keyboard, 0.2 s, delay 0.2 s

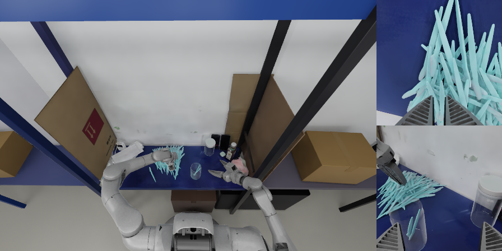R 183 1141 553, -56 53 64, 75 0 66, 107. L -132 1267 683, 7 90 42, -98 15 -16, 14. Camera 1358, -1 77 63, 100 1 0

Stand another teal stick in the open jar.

R> z2 L> d1
